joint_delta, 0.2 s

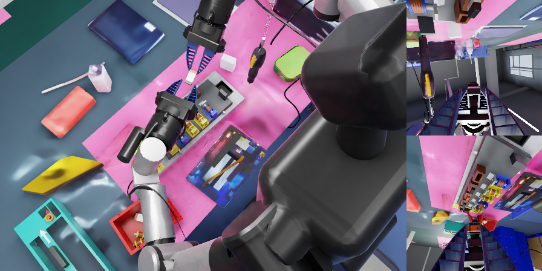R joints -74 -46 63 -58 -117 73 -2, 448 -70 219, -11 56 -82, -94 -32 -9, 21. L joints -25 35 -32 -89 106 34 -9, 433 -23 205, 38 -88 -29, 92 38 8, 38. Camera 62 298 1150, 23 -24 -94, -73 -69 0

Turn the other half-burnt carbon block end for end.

R500500500500500500500479 L532539522458516512500501
